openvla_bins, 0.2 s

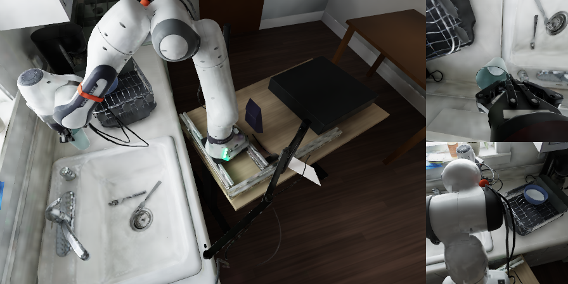R -587 -15 934, -20 50 84, 27 85 -44, 5. Camera 922, 0 -57 -82

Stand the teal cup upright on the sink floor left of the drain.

150 136 124 127 128 128 1
